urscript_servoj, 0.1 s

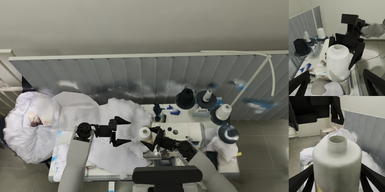R joints 1 -31 29 130 -25 -27 22, 412 56 233, 41 90 -14, 91 -41 -1, 72. L joints 0 33 3 -123 22 31 79, 413 137 289, 3 -97 -24, -100 -3 -1, 90. Camera 66 53 1250, 49 0 -87, -2 -100 -1
servoj([0.0169, -0.5497, 0.5145, 2.2620, -0.4355, -0.4761, 0.3855]) # right
rq_move(52) # right
servoj([-0.0082, 0.5840, 0.0448, -2.1411, 0.3900, 0.5363, 1.3744]) # left
rq_move(1) # left

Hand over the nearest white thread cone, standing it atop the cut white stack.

servoj([0.0162, -0.5492, 0.5136, 2.2667, -0.4347, -0.4767, 0.3823]) # right
rq_move(80) # right
servoj([-0.0163, 0.5887, 0.0418, -2.1417, 0.3884, 0.5353, 1.3748]) # left
rq_move(0) # left
